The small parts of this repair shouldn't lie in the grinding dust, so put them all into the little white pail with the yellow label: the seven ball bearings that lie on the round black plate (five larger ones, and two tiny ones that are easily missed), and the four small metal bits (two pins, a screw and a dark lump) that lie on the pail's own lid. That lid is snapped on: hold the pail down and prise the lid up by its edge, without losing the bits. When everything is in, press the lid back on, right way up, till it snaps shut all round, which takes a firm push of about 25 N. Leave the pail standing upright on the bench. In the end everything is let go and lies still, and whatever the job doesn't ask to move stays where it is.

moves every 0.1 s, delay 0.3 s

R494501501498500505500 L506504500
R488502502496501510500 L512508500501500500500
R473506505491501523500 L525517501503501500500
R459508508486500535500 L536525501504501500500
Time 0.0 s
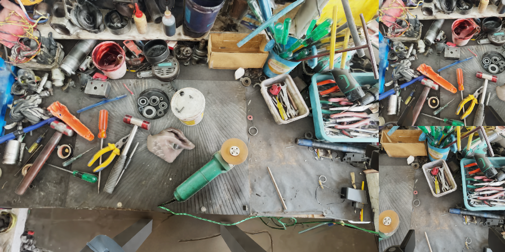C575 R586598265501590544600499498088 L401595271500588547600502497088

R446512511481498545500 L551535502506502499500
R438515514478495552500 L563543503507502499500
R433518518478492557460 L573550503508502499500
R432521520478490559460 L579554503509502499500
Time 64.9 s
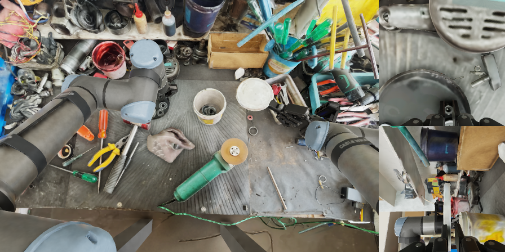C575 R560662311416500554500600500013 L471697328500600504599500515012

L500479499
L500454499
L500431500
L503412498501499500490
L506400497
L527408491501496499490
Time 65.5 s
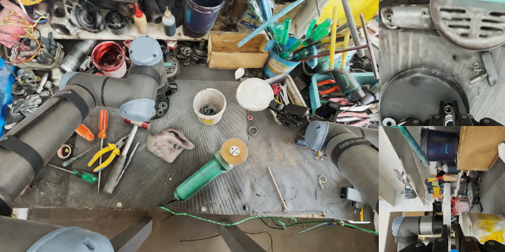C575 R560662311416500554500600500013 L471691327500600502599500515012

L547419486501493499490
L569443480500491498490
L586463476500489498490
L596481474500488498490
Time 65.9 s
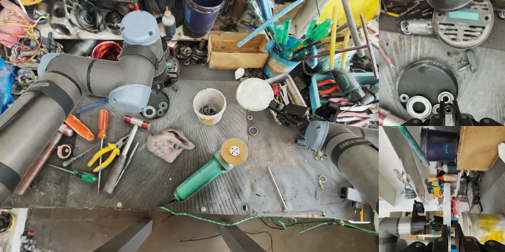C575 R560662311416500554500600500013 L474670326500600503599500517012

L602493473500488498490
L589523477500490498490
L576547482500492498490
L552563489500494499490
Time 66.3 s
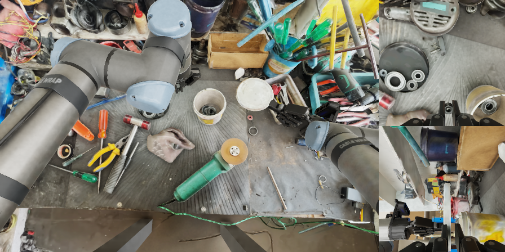C575 R560662311416500554500600500013 L495661320501600503597498526012

L533571494500496499490
L518564497
L509553499
L504536500
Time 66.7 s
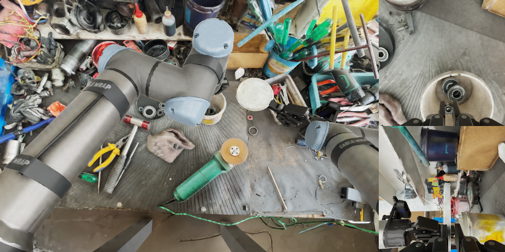C575 R560662311416500554500600500013 L512672316502600503595497532012

L502522500
L501512500
L500506500
L500503501500500500514
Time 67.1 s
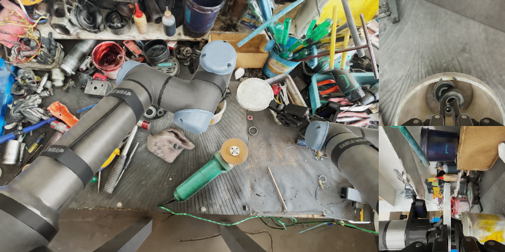C575 R560662311416500554500600500013 L514684315502600502594497533012

L500500501500500500506
L500499501500500500506
L500498501500500500506
L500498501
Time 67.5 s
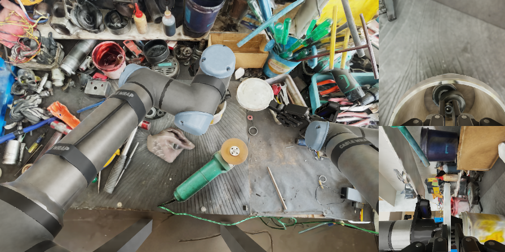C575 R560662311416500554500600500013 L514686315503600502594497533012

L500498500
L500498500
hold
hold
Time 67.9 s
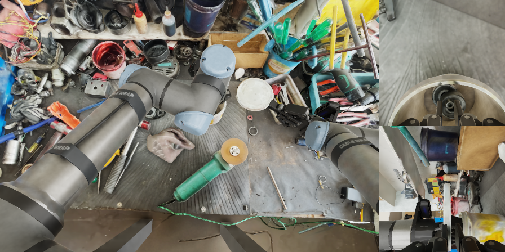C575 R560662311416500554500600500013 L514686316502600502594497533018

hold
L499488500
L499478500
L496454499500499500540
L494434499500498500540
L473427499500495501540
L454427498499493501540
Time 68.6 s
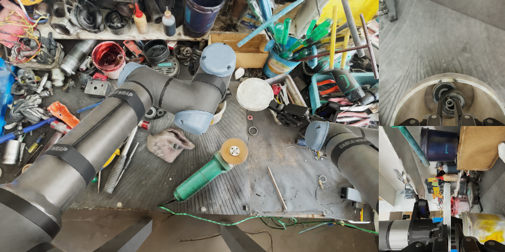C575 R560662311416500554500600500013 L514682315502600502594497533018

L430445499499491501531
L412464499499489501517
L399481499499489501500
L393492498498488501500
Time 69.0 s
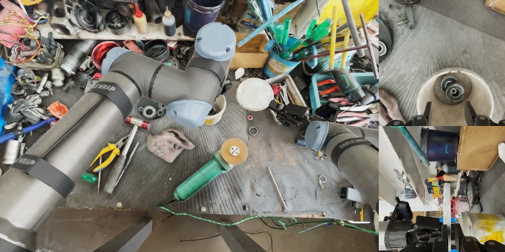C575 R560662311416500554500600500013 L507665315502600502593497537058

L391505498498488501500
L392515499498488501500
L412540499499490501500
L431563499499493501500
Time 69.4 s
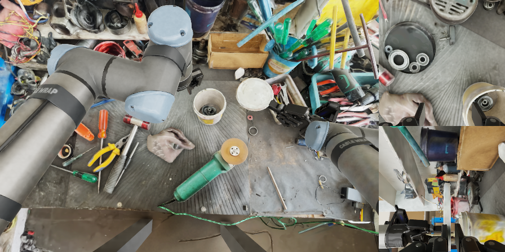C575 R560662311416500554500600500013 L483660316501600501589498546061

L456575499499495501500
L474581499
L486571498
L493559498
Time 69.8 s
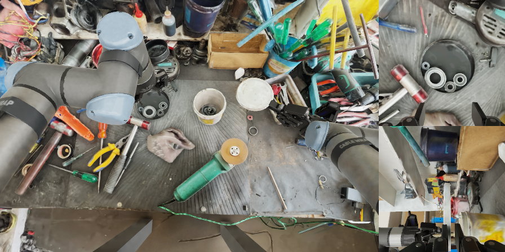C575 R560662311416500554500600500013 L463670316500600501585499552061

L496540498
L498526498
L498515498
L499509499
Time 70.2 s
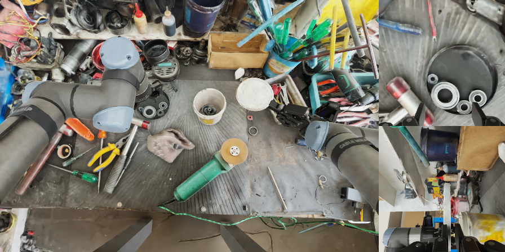C575 R560662311416500554500600500013 L460685316500600500584500554061

L499506499
L499504499
L499503499
L499502499
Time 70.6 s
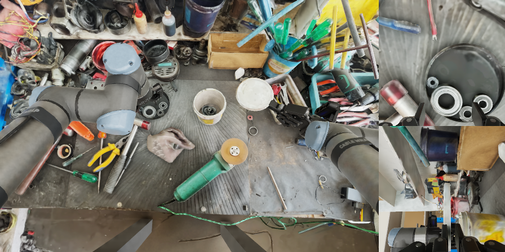C575 R560662311416500554500600500013 L460688316500600500584500554061

hold
hold
hold
hold
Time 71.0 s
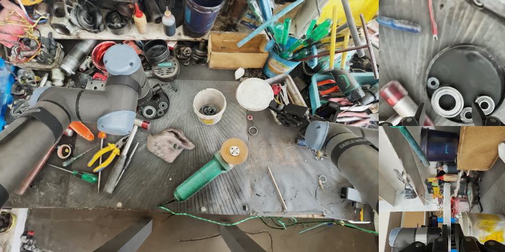C575 R560662311416500554500600500013 L460689316500600500584500554061

hold
L500507500499500499500
L500515500497500498500
L501520500497500498500
L501523500498500498500
L501520501
L501516501
L501512500
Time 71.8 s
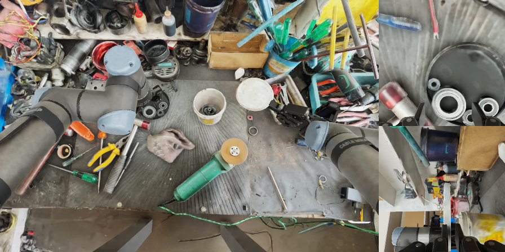C575 R560662311416500554500600500013 L460693315501600498584500554061

L501508500
L500505500
L500503500
L500501500500500500460
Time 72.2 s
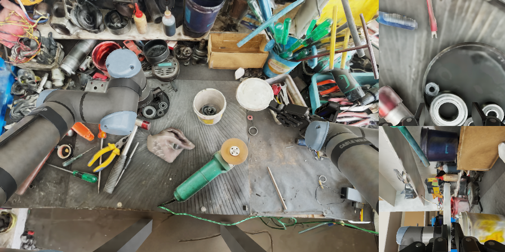C575 R560662311416500554500600500013 L460696316502600497584500554061

L500501500500500500460
L501500500500500500460
hold
L501500500500500500460
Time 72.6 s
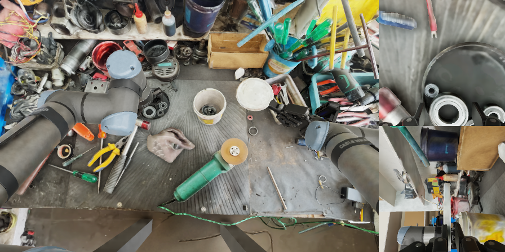C575 R560662311416500554500600500013 L460697316502600497584500554061

L501500500499500500460
L501500500499500500460
L501490500499500500460
L500479500
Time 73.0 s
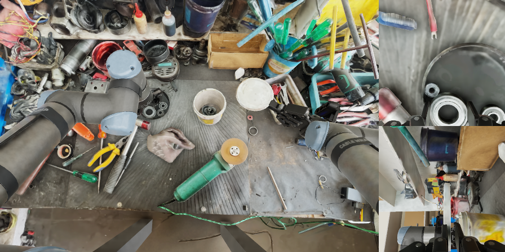C575 R560662311416500554500600500013 L460697316502600498584500554048

L500454501500501500490
L499430503
L500410504
L501398504501502500490
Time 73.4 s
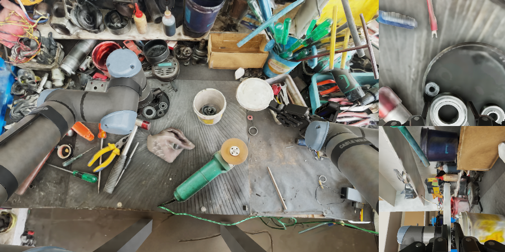C575 R560662311416500554500600500013 L460695315502600496584501554048

L519400503502504500490
L537405502502506500490
L563429499503508500490
L583451498503510500490
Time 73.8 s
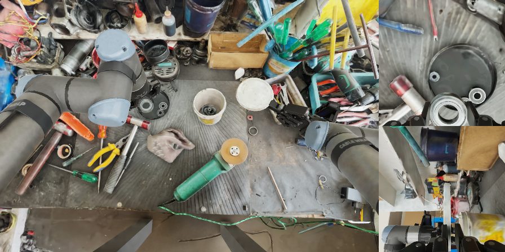C575 R560662311416500554500600500013 L460674316502600497585500553048

L597471497504511499490
L605484497504511499490
L609497496503512499490
L610505496503512500490
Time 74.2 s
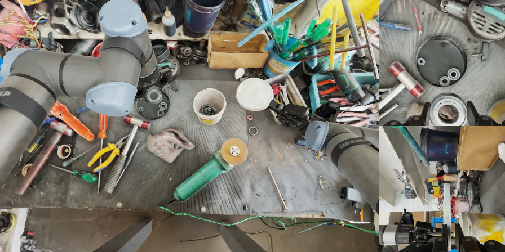C575 R560662311416500554500600500013 L475658316502600499588499547048

L594530497503510500490
L578552498502508500490
L553566500502505500490
L534574501502503500490
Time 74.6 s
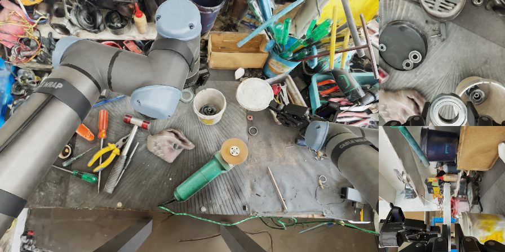C575 R560662311416500554500600500013 L501659315502600501593497538048

L519565501
L509554500501502500490
L505536500
L502522499
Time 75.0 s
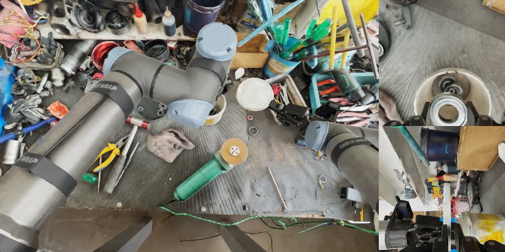C575 R560662311416500554500600500013 L513674316503600503594497534048

L501511499
L501505499
L501502500500500500514
L501500500500500500506
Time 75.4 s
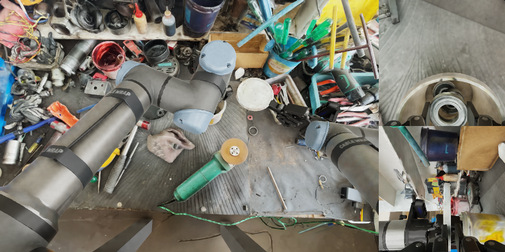C575 R560662311416500554500600500013 L514683316503600503594496533048

L501500500500500500506
L500499500500500500506
L500499500500500500505
hold
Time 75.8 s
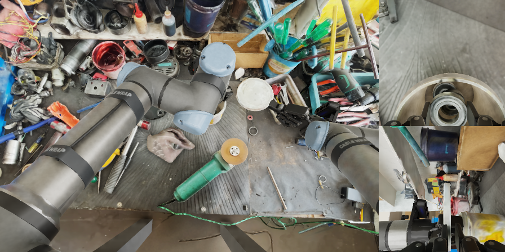C575 R560662311416500554500600500013 L514684316503600503594497533048

hold
hold
hold
hold
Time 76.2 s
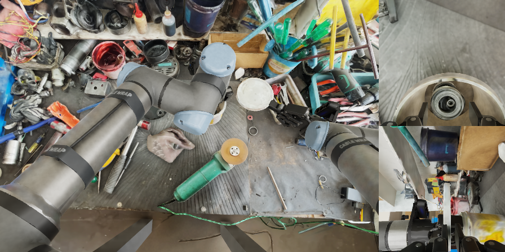C575 R560662311416500554500600500013 L514683315503600503594497533054

L500489500
L500478500
L496454500500502500487
L493434499500503500487
L471430502499508501487
L450433505499513501490
L426451509499517502500
L410468511499519502500
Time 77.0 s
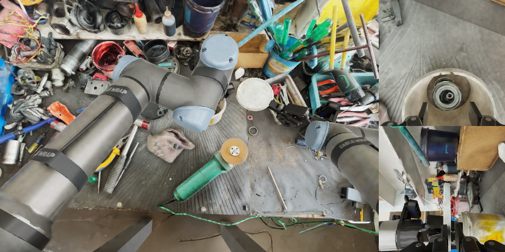C575 R560662311416500554500600500013 L513672315503600502595497531044

L401489513499521502500
L397506513498522502500
L414535510499517502500
L433559508499513501500
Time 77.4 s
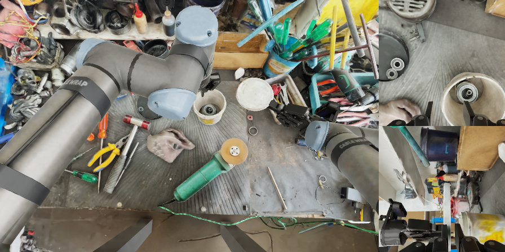C575 R560662311416500554500600500013 L496661318501600501598498517041

L457572504500508501500
L474579502500505500500
L486570500499503500500
L493558500
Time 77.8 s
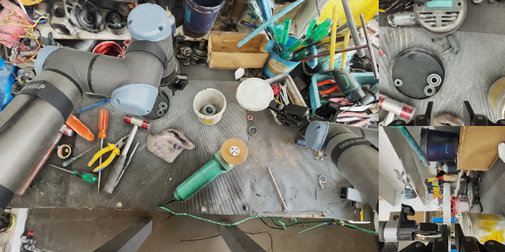C575 R560662311416500554500600500013 L476669321500600501600500503041

L496539499
L498525499
L498514499
L499508499
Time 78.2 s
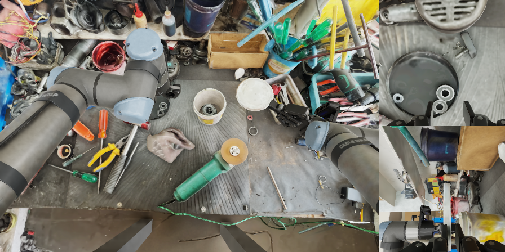C575 R560662311416500554500600500013 L473685321500600500600500501041

L499505499
L499503499
hold
hold
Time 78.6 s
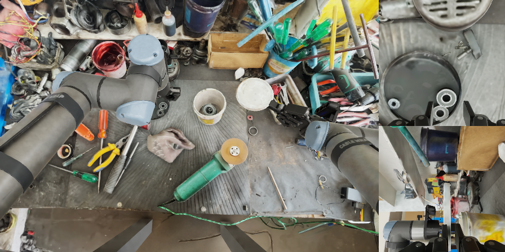C575 R560662311416500554500600500013 L473688321500600500600500501041

hold
hold
hold
L500507501
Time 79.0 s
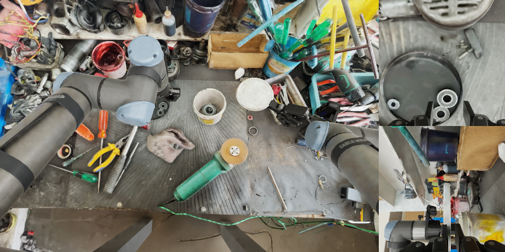C575 R560662311416500554500600500013 L473689321500600500600500501041

L500515502
L500521502
L500524501
L500521501
L500517500
L500512500
L500508500500501500500
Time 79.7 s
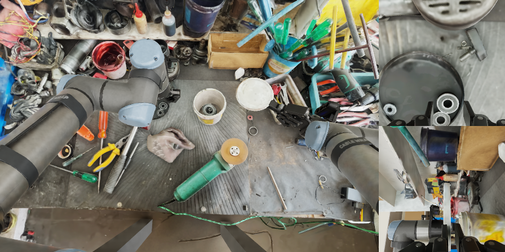C575 R560662311416500554500600500013 L473693321500600500600500501041

L500505500
L500503500
hold
hold
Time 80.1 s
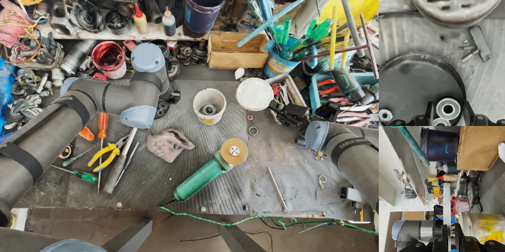C575 R560662311416500554500600500013 L473696321500600500600500500041

L500500500501499500460
L500500500501499500460
L500500500500499500460
hold
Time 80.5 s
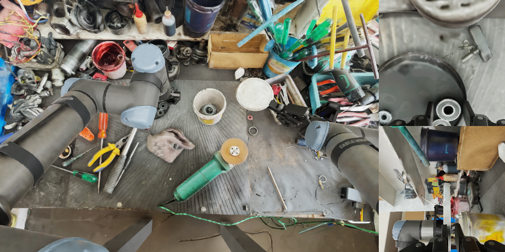C575 R560662311416500554500600500013 L473697321500600500600500500041

L500500500500500501469
L500500500500500501469
L500488500500500501469
L500476500
